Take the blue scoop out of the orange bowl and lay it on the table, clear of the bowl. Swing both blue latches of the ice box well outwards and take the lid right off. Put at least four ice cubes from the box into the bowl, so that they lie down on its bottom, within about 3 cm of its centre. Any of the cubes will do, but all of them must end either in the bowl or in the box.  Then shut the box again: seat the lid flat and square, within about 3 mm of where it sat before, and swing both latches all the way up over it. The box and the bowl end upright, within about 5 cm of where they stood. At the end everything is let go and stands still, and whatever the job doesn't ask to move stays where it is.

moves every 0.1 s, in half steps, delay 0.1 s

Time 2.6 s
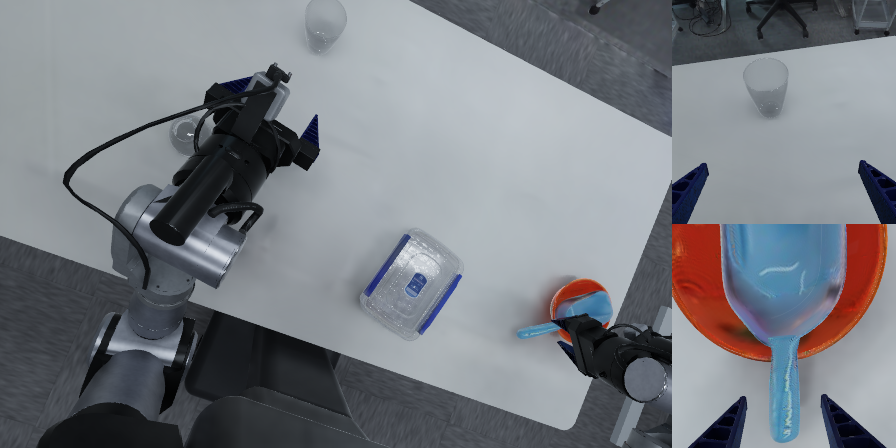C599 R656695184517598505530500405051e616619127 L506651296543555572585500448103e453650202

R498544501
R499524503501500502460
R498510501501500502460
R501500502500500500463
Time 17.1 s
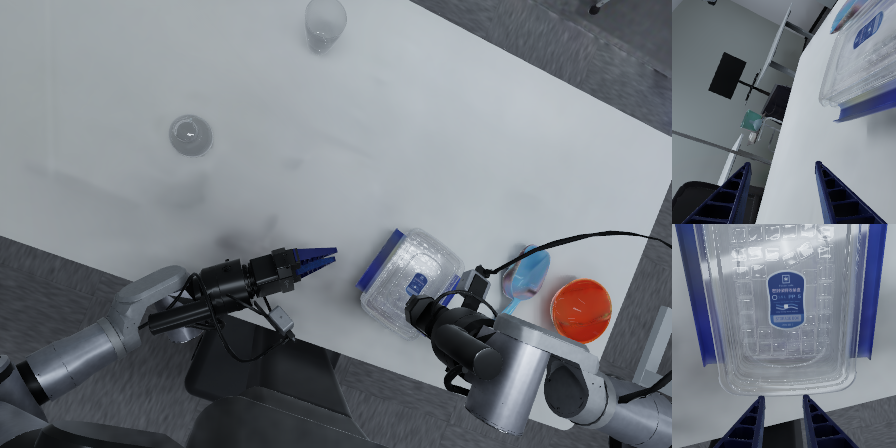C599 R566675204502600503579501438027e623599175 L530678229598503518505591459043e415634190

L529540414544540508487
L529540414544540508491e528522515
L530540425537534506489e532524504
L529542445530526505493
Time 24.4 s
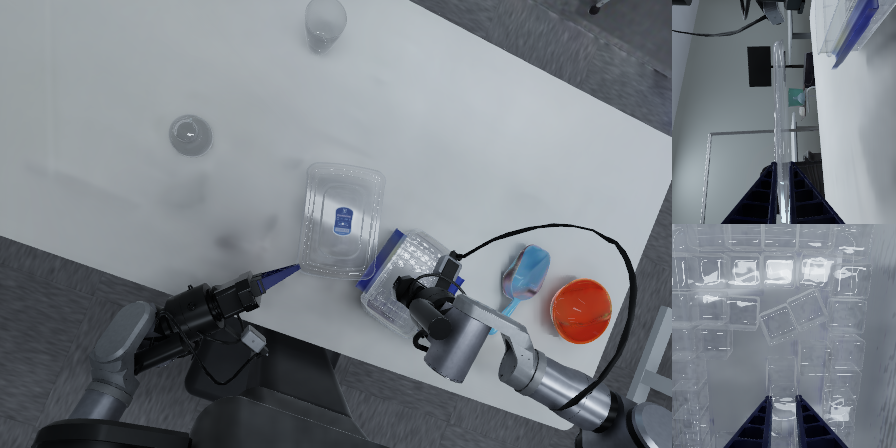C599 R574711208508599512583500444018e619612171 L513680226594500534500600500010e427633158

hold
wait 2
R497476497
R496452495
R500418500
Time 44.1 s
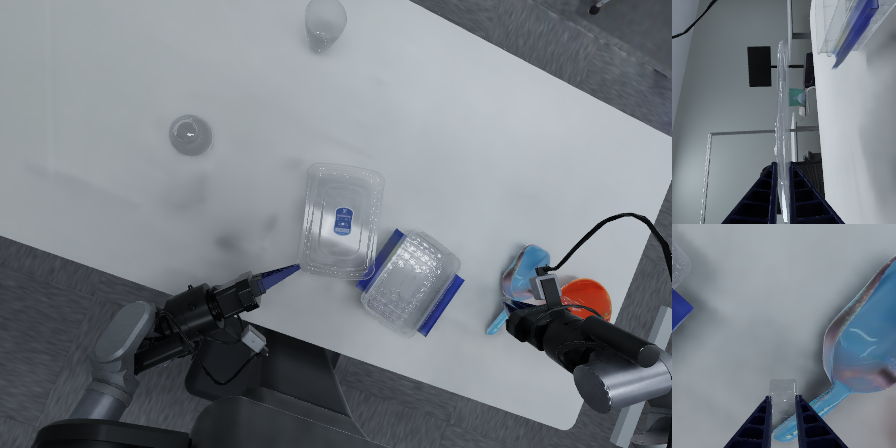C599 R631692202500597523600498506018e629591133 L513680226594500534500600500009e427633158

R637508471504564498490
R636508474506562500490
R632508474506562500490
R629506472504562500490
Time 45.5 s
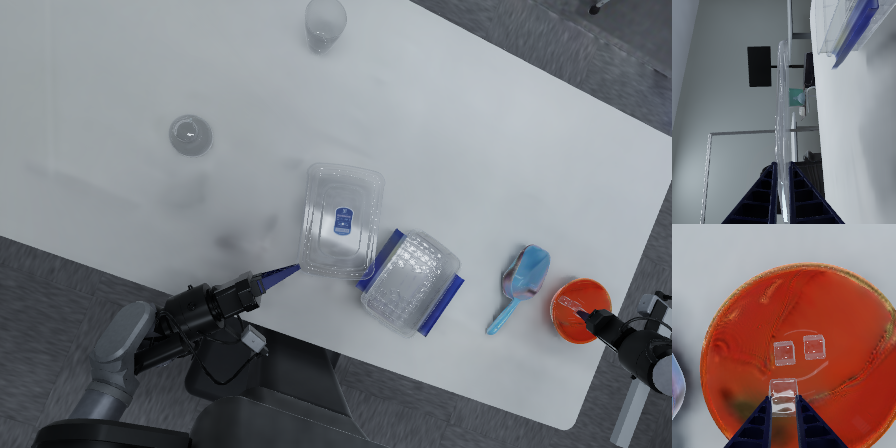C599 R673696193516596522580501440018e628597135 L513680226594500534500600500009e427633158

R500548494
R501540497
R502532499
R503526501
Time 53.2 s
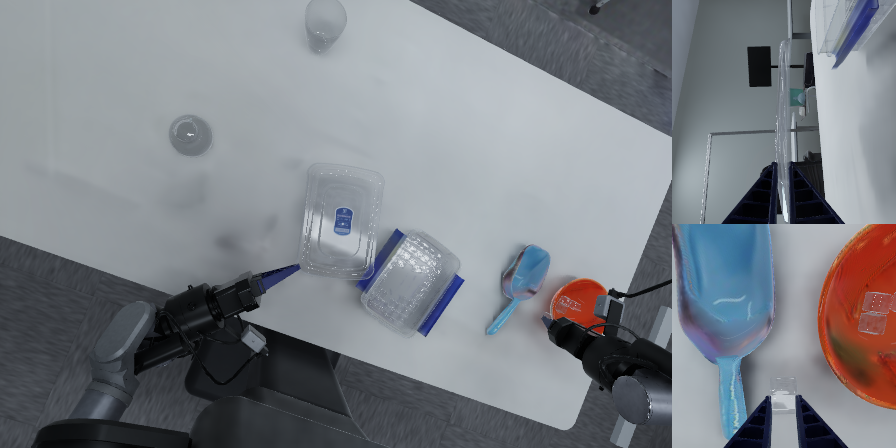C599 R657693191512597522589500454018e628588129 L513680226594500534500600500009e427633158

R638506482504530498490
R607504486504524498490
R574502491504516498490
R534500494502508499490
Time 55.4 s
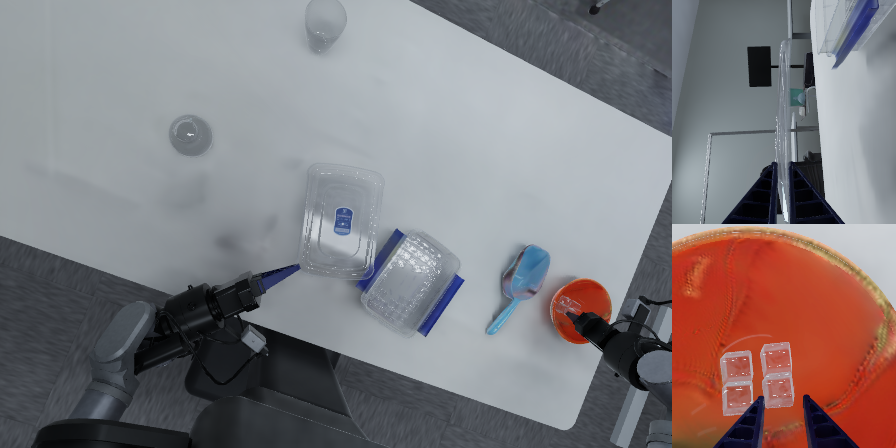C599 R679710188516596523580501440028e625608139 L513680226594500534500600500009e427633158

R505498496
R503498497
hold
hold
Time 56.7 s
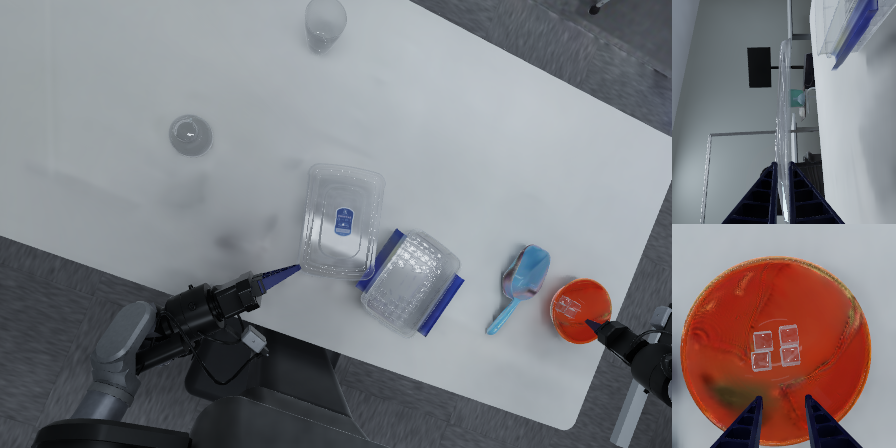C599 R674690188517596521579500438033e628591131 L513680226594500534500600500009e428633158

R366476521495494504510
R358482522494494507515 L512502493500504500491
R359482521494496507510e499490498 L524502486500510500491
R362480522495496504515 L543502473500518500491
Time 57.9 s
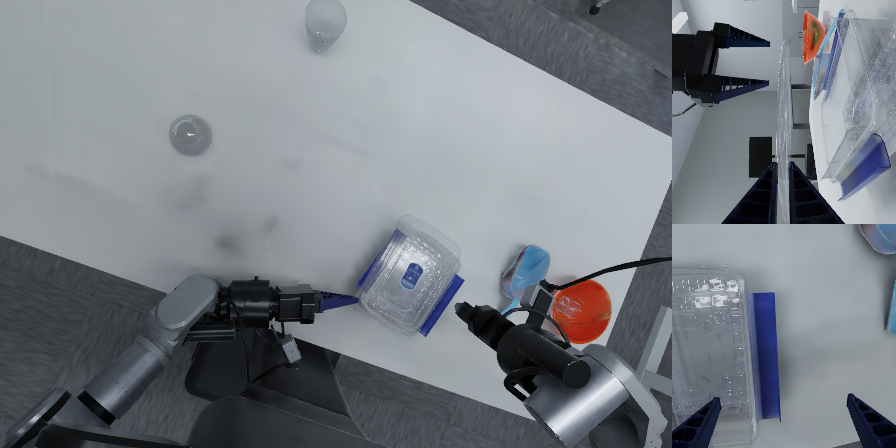C599 R593677200509599511579500439088e627603145 L542682208600500491500600500009e431643175

R370476526498496505510 L537500480499514498491e512514538
R402482519497496503510e469520604 L520502490500508500491e503506527
R427488513499496503505e480494582 L507502495
R468494507
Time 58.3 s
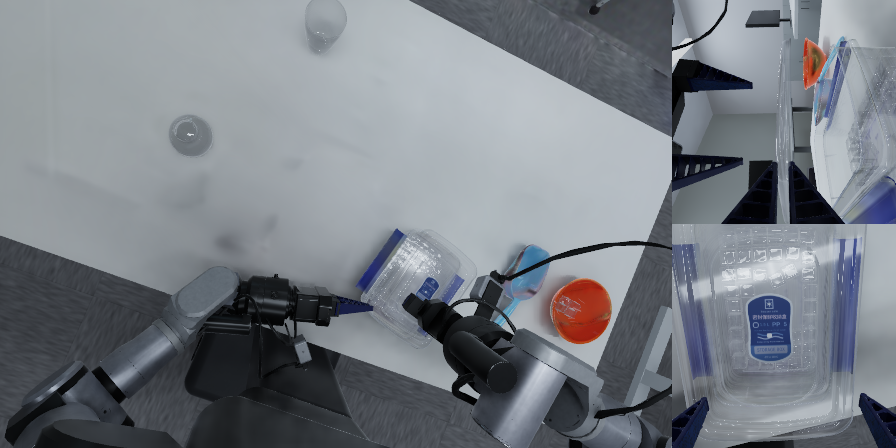C599 R570673204506599509579501439102e620614166 L548683204599500483500600500009e434645182

R490498502
hold
hold
hold
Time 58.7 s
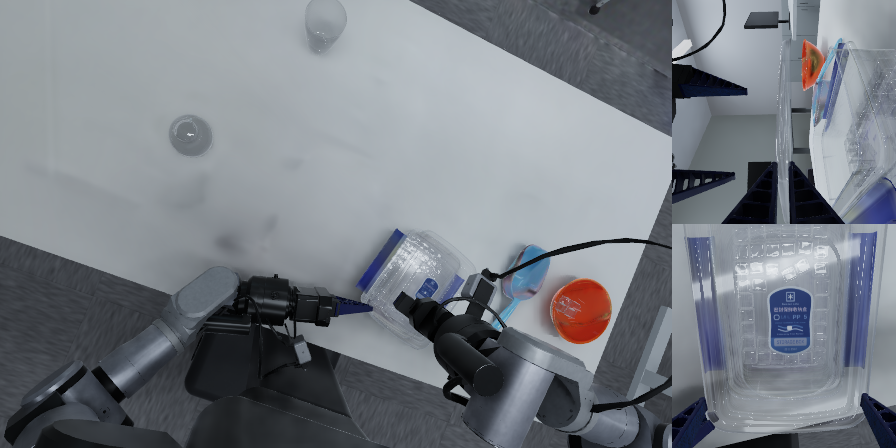C599 R568673205506599509580501440103e619613170 L548683204598500483500600500009e433645182

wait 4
L500510500499498503491
L500522500500498506491
L500530500499498509491
L499530498500498511491
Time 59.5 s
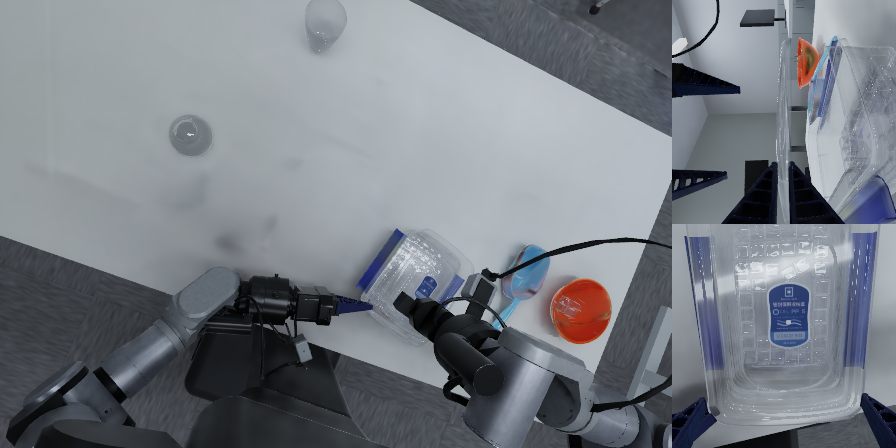C599 R568673205506599509580501440103e619613170 L548686204599504484496600500009e434646182

L499524498500498511491
L499520498499500509491
L498518496499500509491
L497518499500500511491
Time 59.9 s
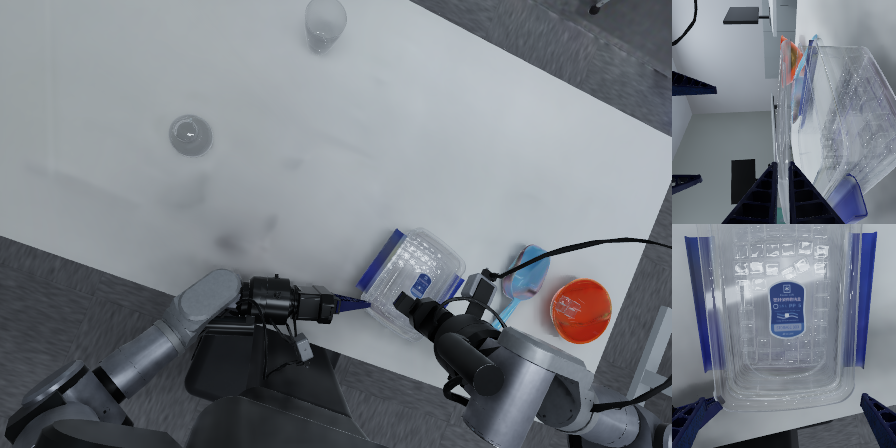C599 R568673205506599509580501440103e619613170 L548689204598510484490600500009e433645182

L493516499499500507491e486496512
L488512498
L490510498501500502514
L495508498501500502507
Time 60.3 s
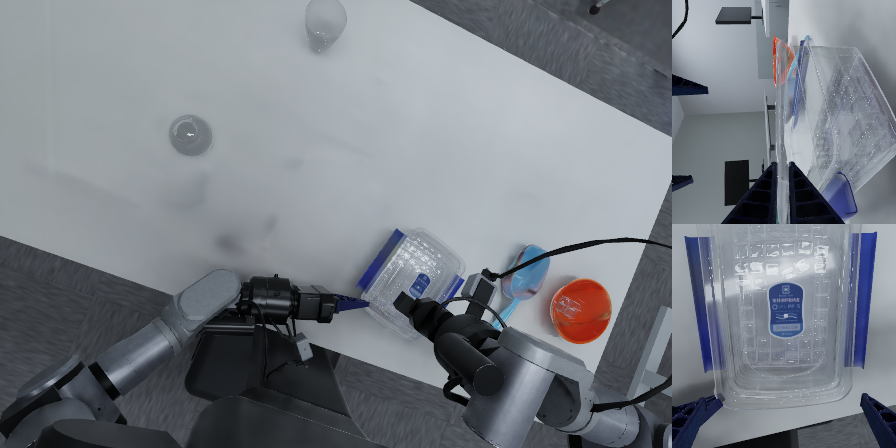C599 R568673205506599509580501440103e619613170 L548691204598512484488599500010e432645184

L496508500499500503505
L496506500
L497504499
hold
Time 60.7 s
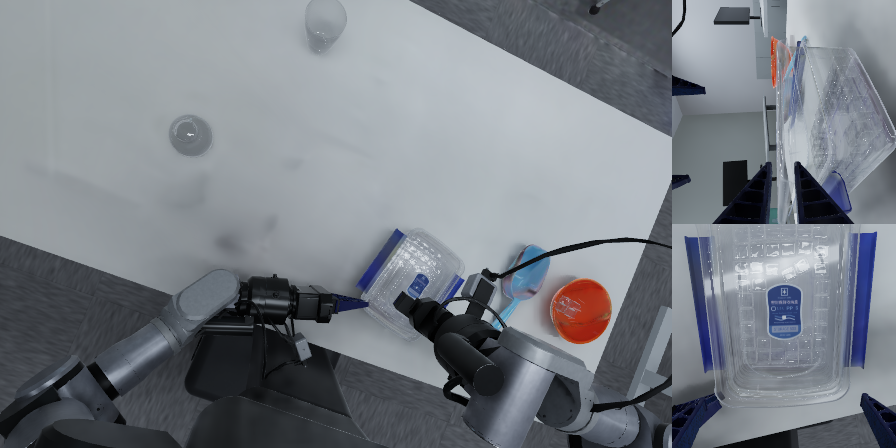C599 R568673205506599509580501440103e619613170 L547691204598512484487599500017e432645184

hold
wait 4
L498506501
L496512500
L498512501
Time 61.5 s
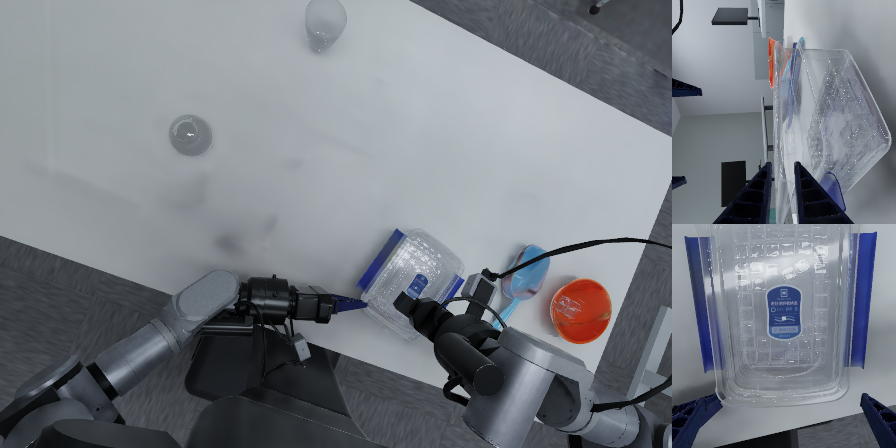C599 R568673205506599509580501440103e619613170 L547693204598513484487599500017e432645184

L499512503
L500512504
L497512503
L491506504
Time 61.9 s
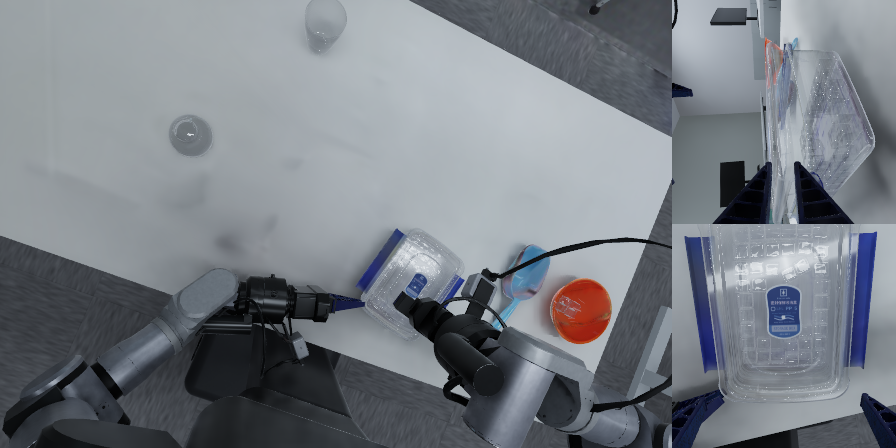C599 R568673205506599509580501440103e619613170 L546695204598513484487599500017e433645184

L484502502
L477502503
L477500501
L486500504
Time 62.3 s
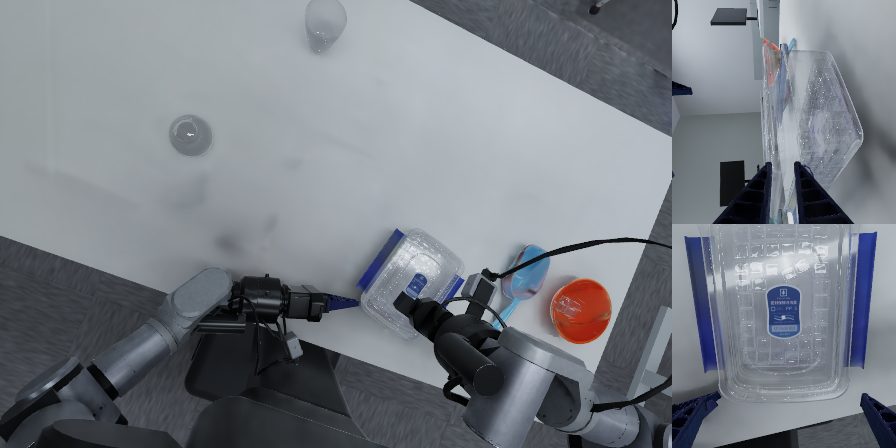C599 R568673205506599509580501440103e619613170 L543696204598513484487599500017e432645183

L494500502
hold
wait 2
R515508511510502504500 L499480503502500506500
R531518524522504511500 L496462502504500514500
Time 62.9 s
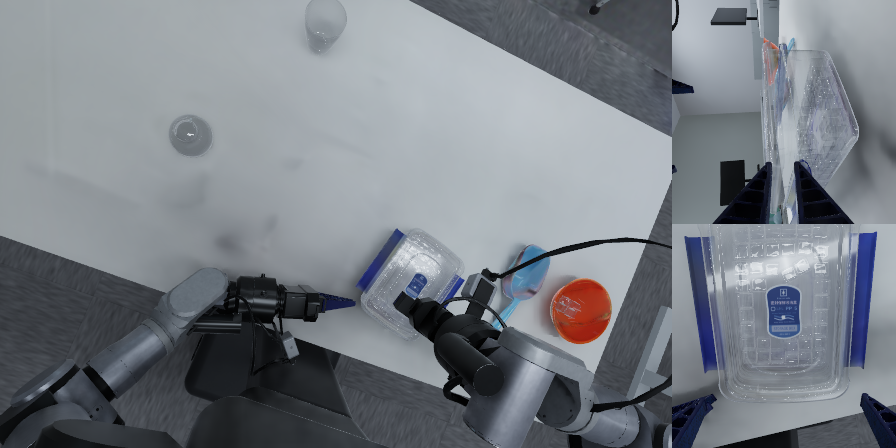C599 R569673206505599512580504440103e621610163 L541695204598515484485599500017e428643184

R564530523537506517500e553434346 L491440499505500517500
R586538521549508523500e544394304 L487428501505498517500
R572544475551510524500e514372297 L462434513504490505500
R546548440554510525500e484372320 L438448523501482493500
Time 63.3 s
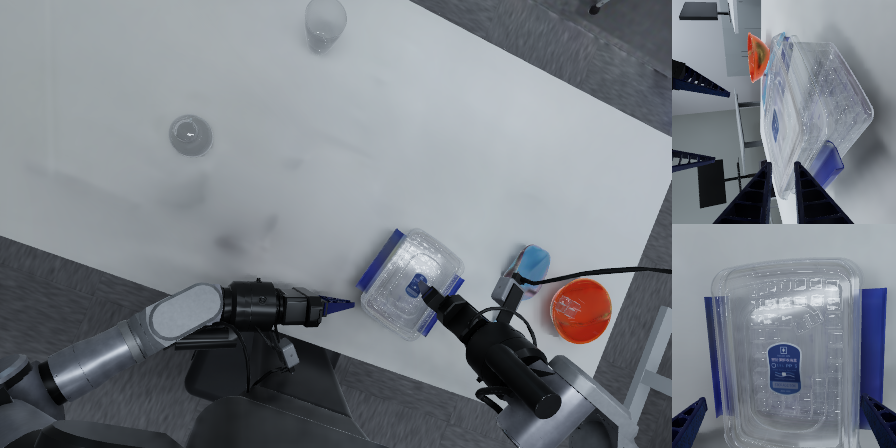C599 R582679212493591541574532441103e627598138 L537683206596525488475597502017e417635184

R530544436544506523500e472406371 L413478536499472487500
R525538444537500521500e471446408 L405486543499470483500
R516526461518500512500e480478452 L422498537496474486500e504478436
R510516476 L444500527499482492500
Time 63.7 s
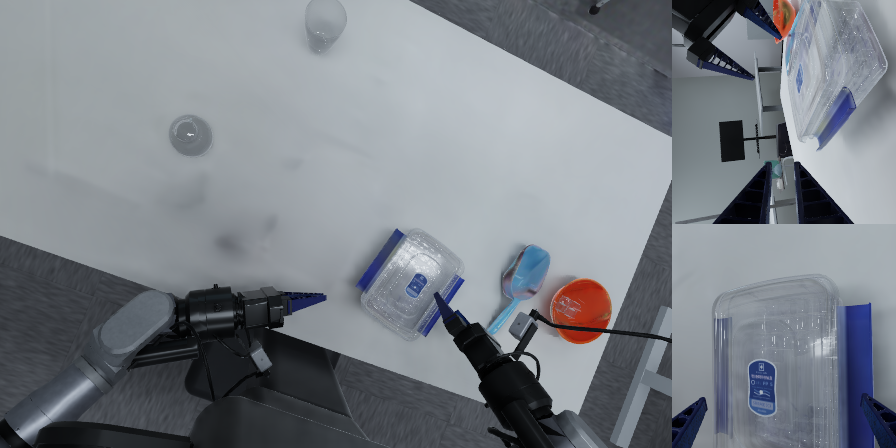C599 R587684205485577562568554450103e624586118 L522679212599516504484599498017e413629172

L474500511498492496500
L491502504
hold
hold
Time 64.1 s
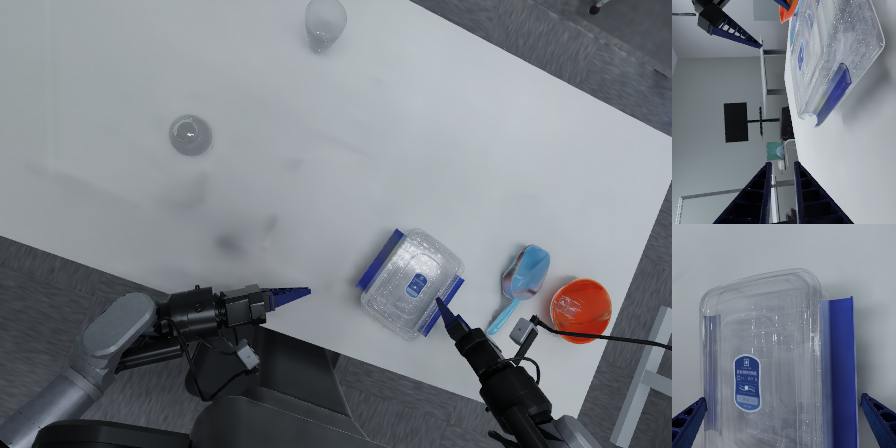C599 R587685203485577563567554450103e623587117 L517679215599513509487599497017e413627168

R498520501
R498544501
R495558504
R490560506
R484548513
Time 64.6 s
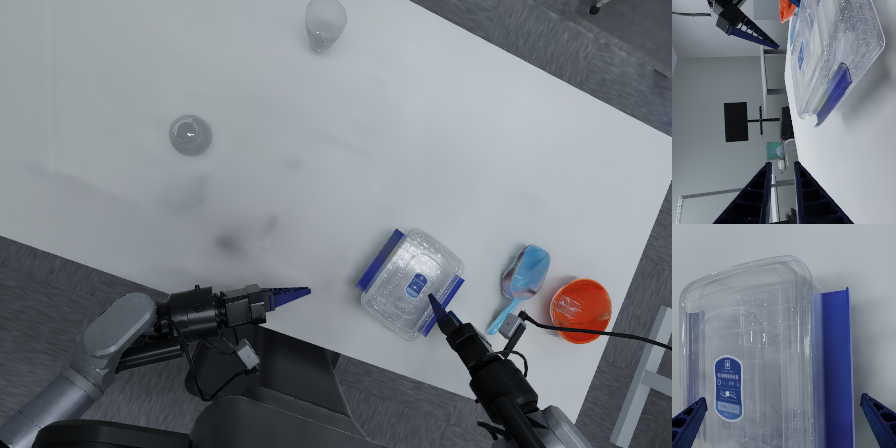C599 R586695204485576563567555450103e622596117 L517679215599513509487599497017e413627168

R482536514
R483518516
R485508511
R493490505
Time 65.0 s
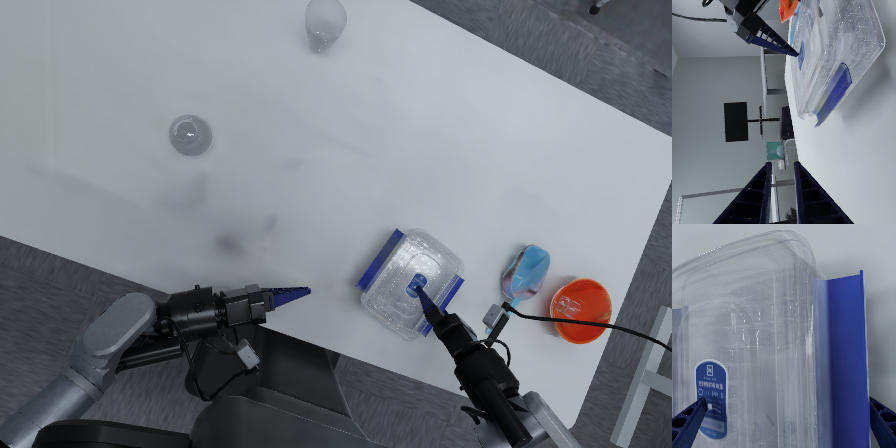C599 R583700207485577562567554449103e620602117 L517679215599513509487599497017e413627168

R498476501
R504468498
R502468499
R496468502
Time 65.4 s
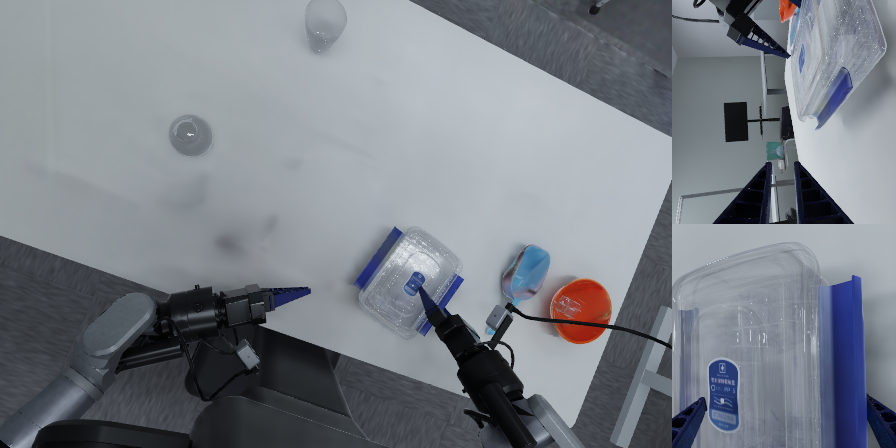C599 R583696207485577563567554449104e621600117 L517679215599513509487599497017e413627168

R493470503
R488474507
R485478511
R482482514
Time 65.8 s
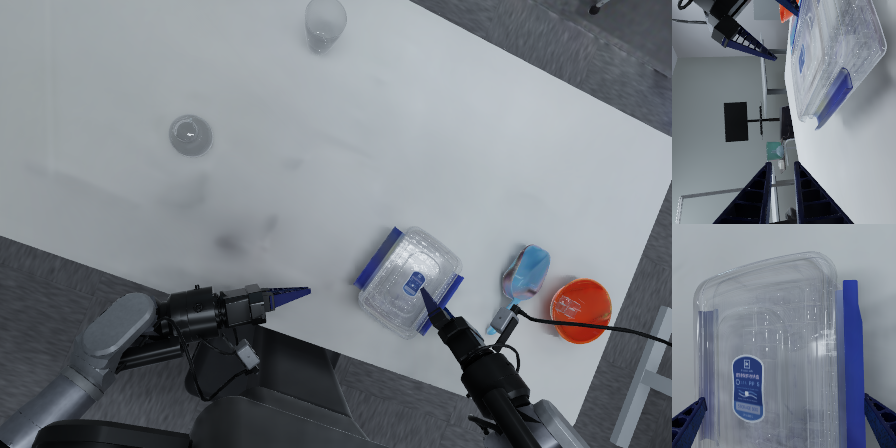C599 R582690207485577562567554449104e622597118 L517679215599513509487599497017e413627168

R481486517
R487492510
R493496503
hold
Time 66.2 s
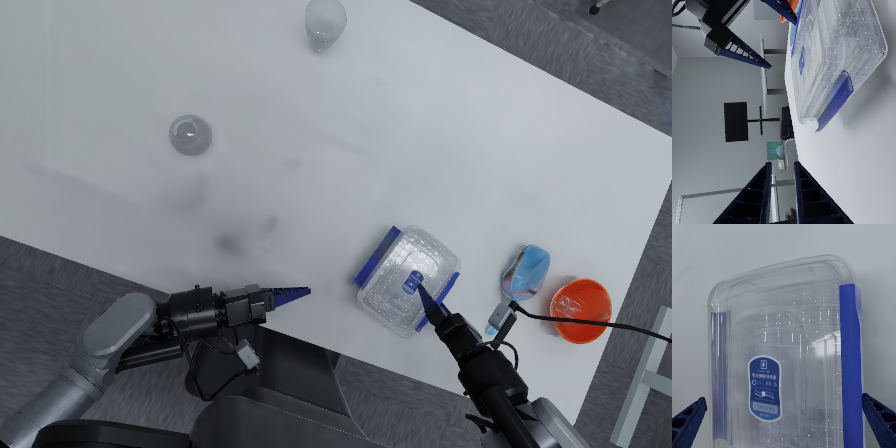C599 R579688210485577563567554449104e622598119 L517679215599513509487599497017e413627168

hold
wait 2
R506484493
R514468488
R516468498490498496500
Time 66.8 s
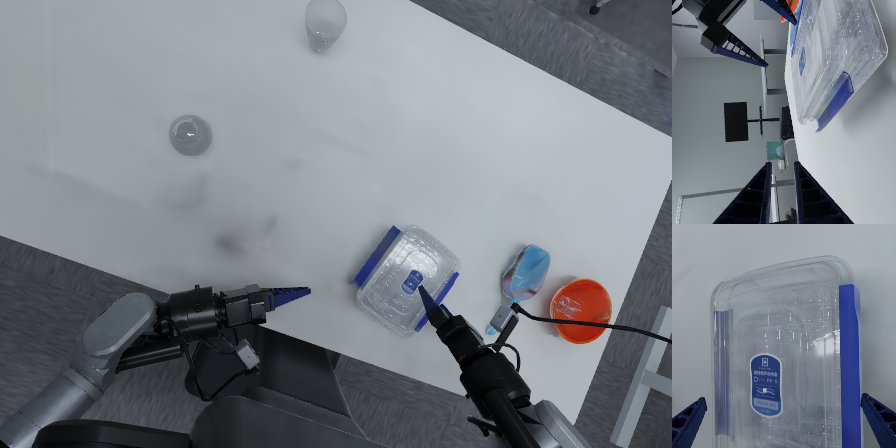C599 R580686209485576563567555450104e623597120 L517679215599513509487599497017e413627168

R511476506478500489500
R487486527466498481500
R463498535455498475500
R444498536451496475500e474644684
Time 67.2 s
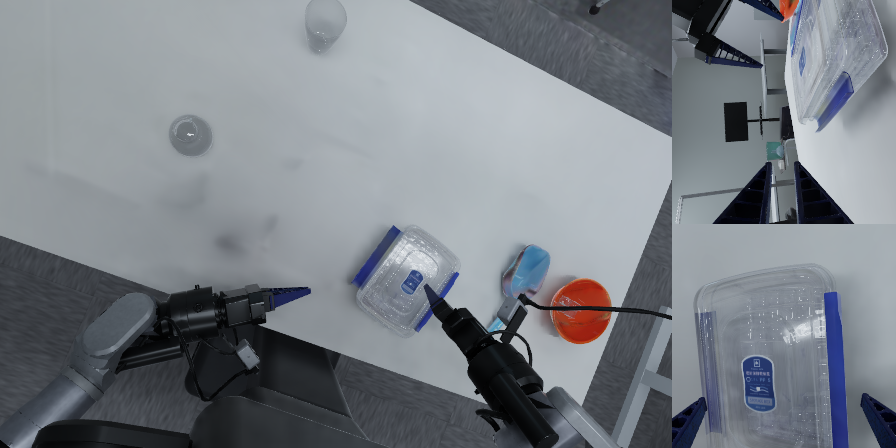C599 R580684210493588547570538439104e625598132 L517679215599513509487599497017e413627168

R443500526447496470500e449618718
R445498529444496469500e426574734
R453498537446494468500e409528719
R465500541449498471500
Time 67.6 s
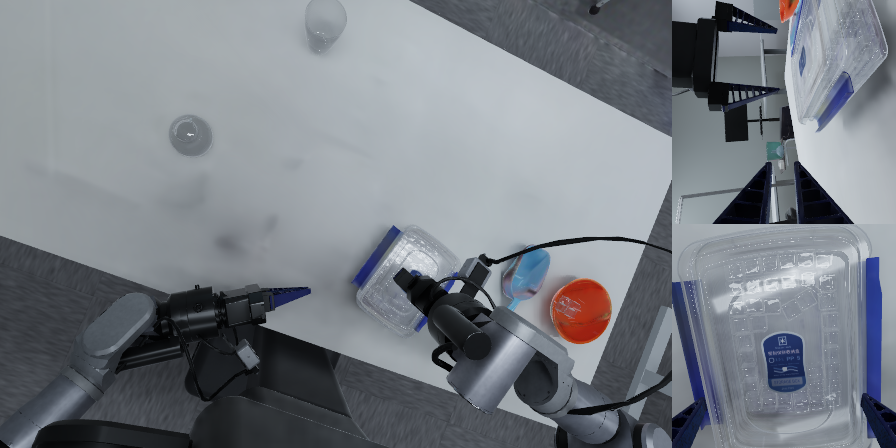C599 R568684215512599506575495434104e612616174 L517679215599513509487599497017e413627168

R468504533449500471500
R467504531449500471500e384438643
R471504536450502469500
R481502532461502475500
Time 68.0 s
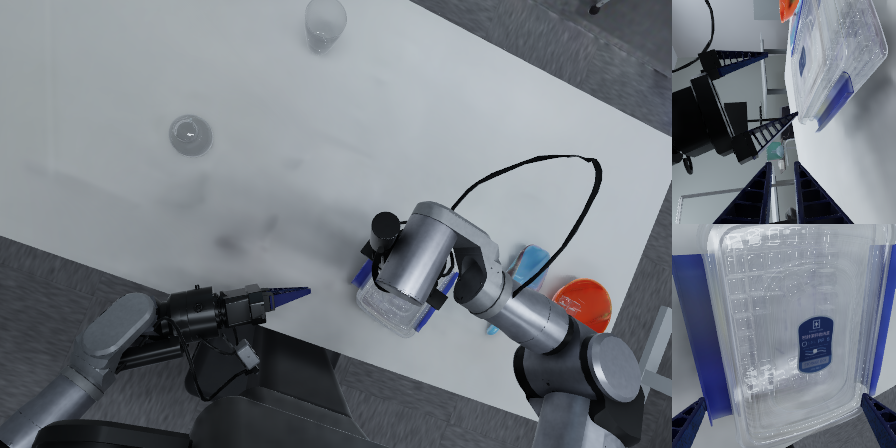C599 R560685220530591470572458444104e591611202 L517679215599513509487599497017e413627168

R487500521472504479500
R498500512486504488500
R502500506496502495500
R505500502
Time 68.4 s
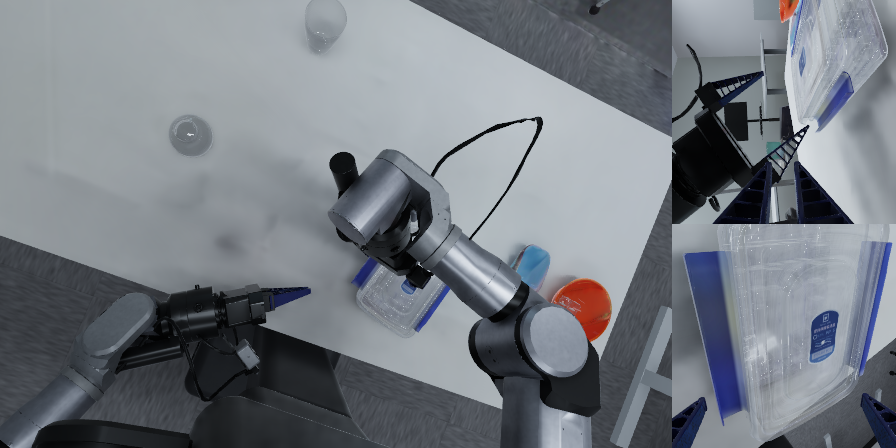C599 R558686223536584459567446450104e574607211 L517679215599513509487599497017e413627168

hold
hold
hold
R501520502
R499542503
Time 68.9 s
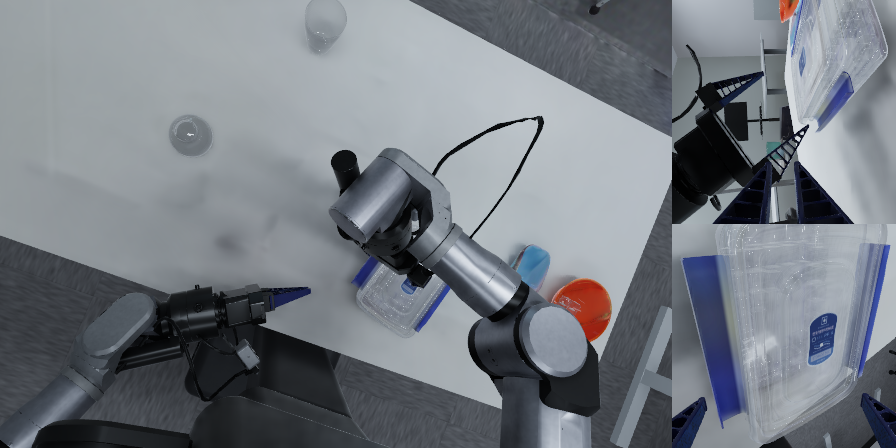C599 R558687224536584459567446450104e574608211 L517679215599513509487599497017e413627168

R506556498502502499500
R514558492e490510498
R520548485e502502499
R527534487
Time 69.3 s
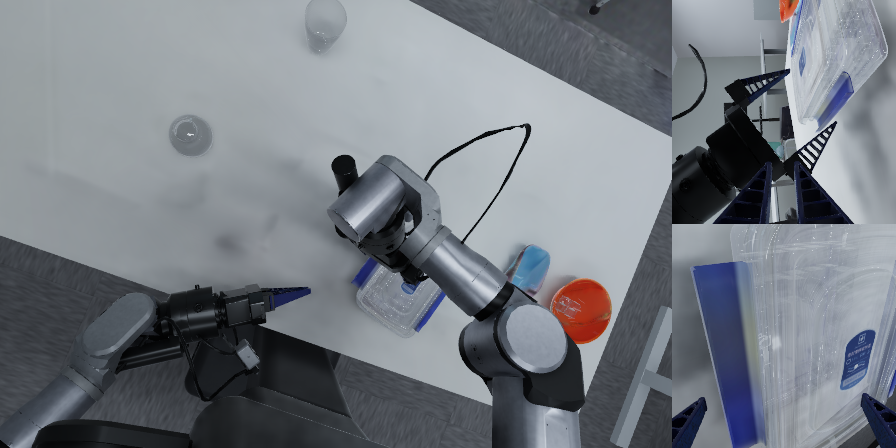C599 R559697222536584459567447449104e572611210 L517679215599513509487599497017e413627168

R524516486
R518506486
R507490495e509480507
R501480502e501470513
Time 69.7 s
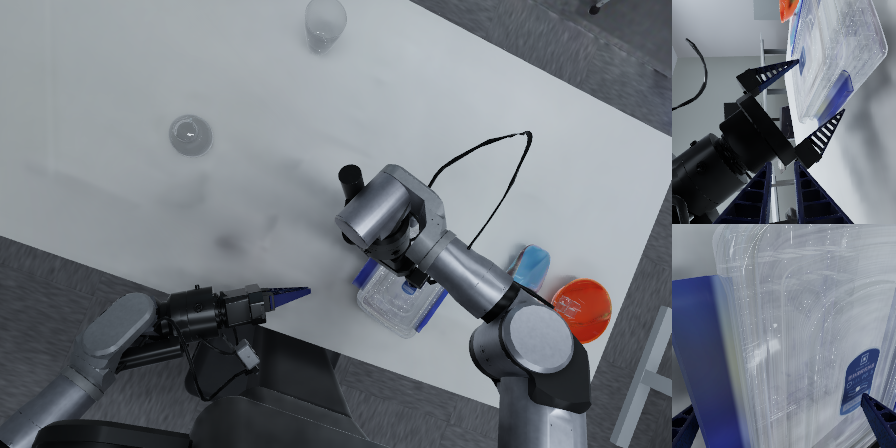C599 R562700220536584459567446449104e575610210 L517679215599513509487599497017e413627168

R503470507
R504468505
R506468500
R507470497
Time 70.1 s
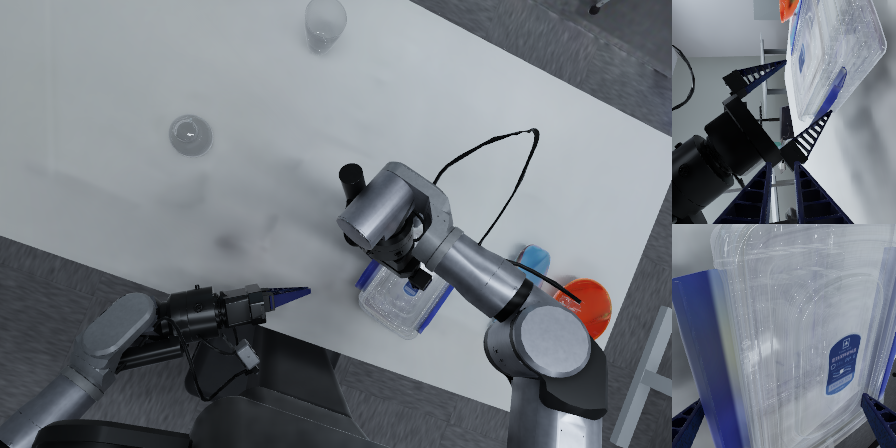C599 R562693220536584459567446449104e577604211 L517679215599513509487599497017e413627168

R512474493e518464508
R515476489e518460508
R524484490
R521490489
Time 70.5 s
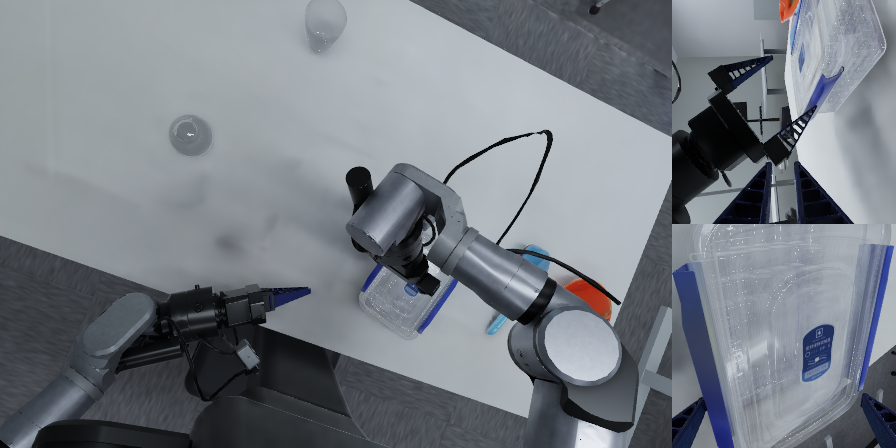C599 R564689219536584459567446449104e580599212 L517679215599513509487599497017e413627168

R512494493
R506498498e499490503
Re495492504
hold
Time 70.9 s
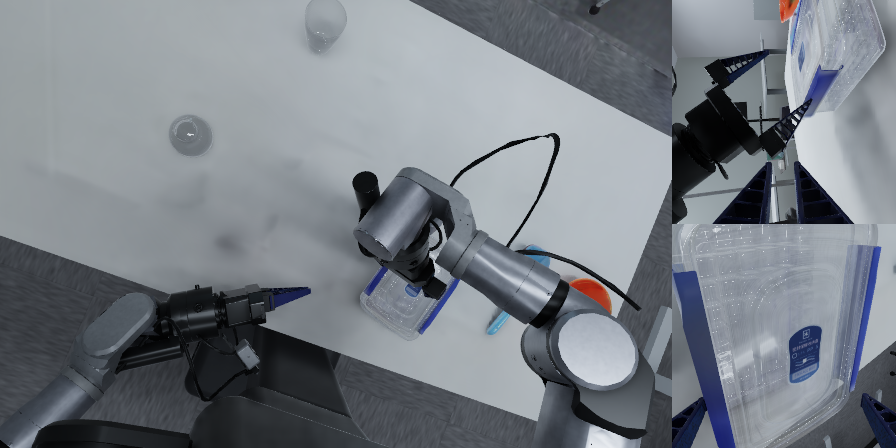C599 R566688217536584459567446449104e583597212 L517679215599513509487599497017e413627168

hold
hold
R492484506
R484466513
R483462507509500505493
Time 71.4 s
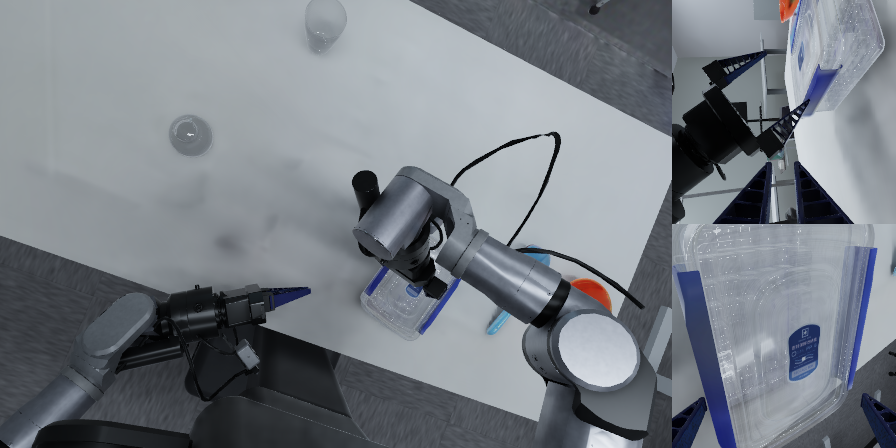C599 R565686218537584459567446449104e584595212 L517679215599513509487599497017e413627168

R491468495518500512493
R506476474533496521481e602432464
R511484459543492530485e627428436
R518486445545490531477
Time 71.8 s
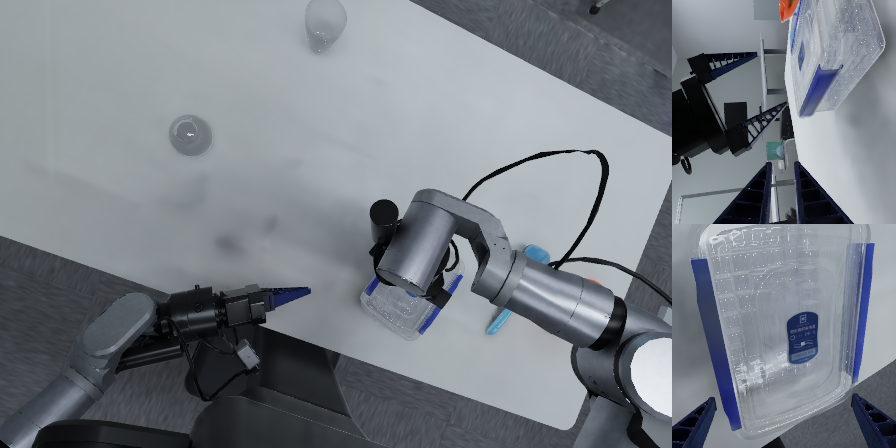C599 R565681217527593476572464441087e596586207 L517679215599513509487599497017e413627168

R514488440543492532484
R508490447532492526484
R504492457523494519492
R502496478513498510495
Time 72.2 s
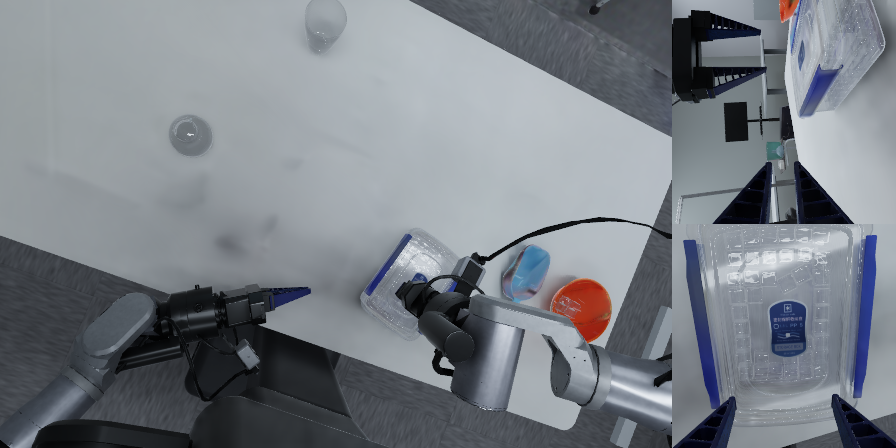C599 R568679208509599505579496439063e617578189 L517679215599513509487599497017e413627168

R500500485
hold
hold
hold
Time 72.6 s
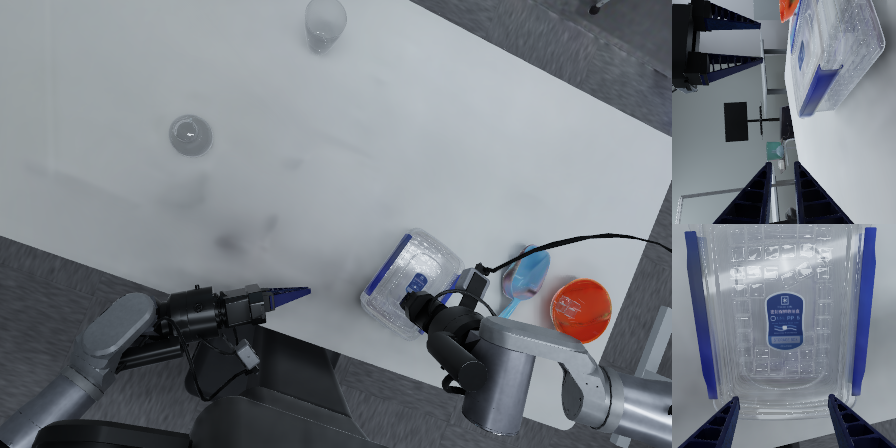C599 R568678206506599509579500439060e621577184 L517679215599513509487599497017e413627168

hold
hold
hold
hold
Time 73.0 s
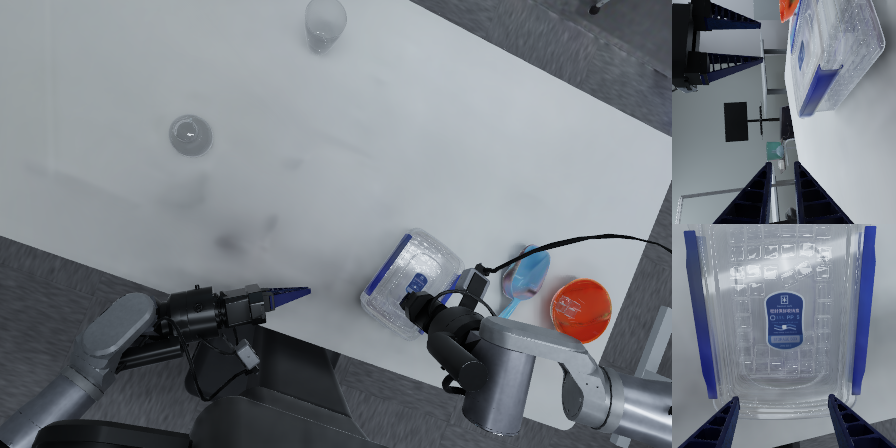C599 R568678206506599508579500439060e621577184 L517679215599513509487599497017e413627168

hold
hold
hold
hold
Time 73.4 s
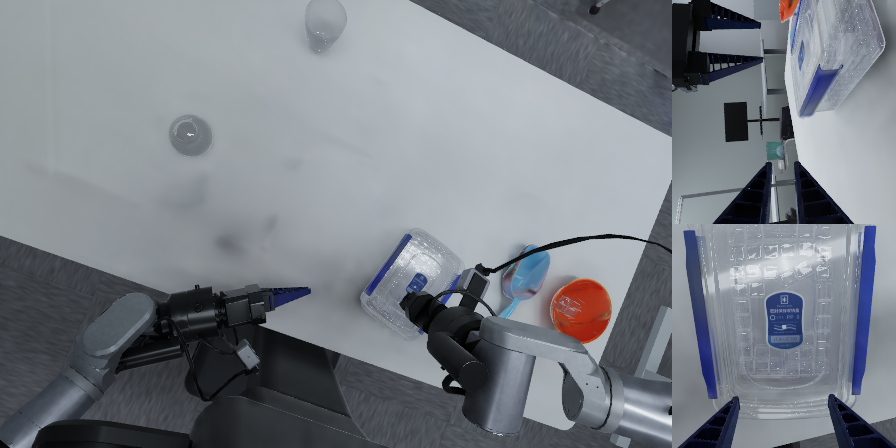C599 R568678206506599508579500439060e621577184 L517679215599513509487599497017e413627168

hold
hold
hold
hold
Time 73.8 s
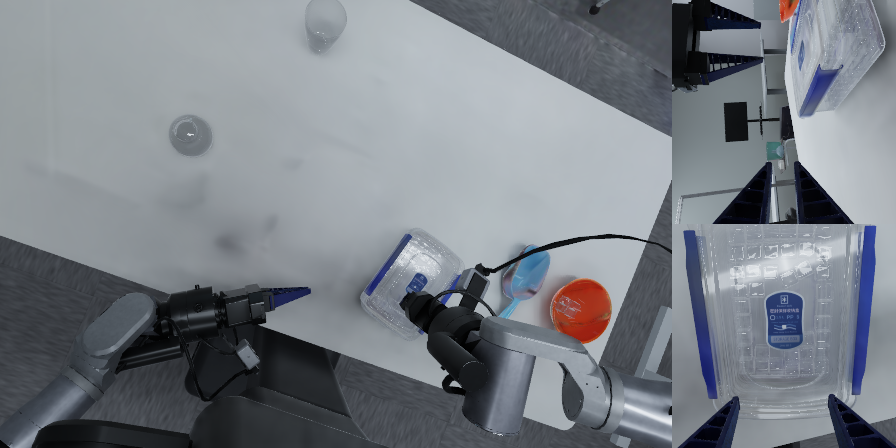C599 R568678206506599508579500439060e621577184 L517679215599513509487599497017e413627168

done
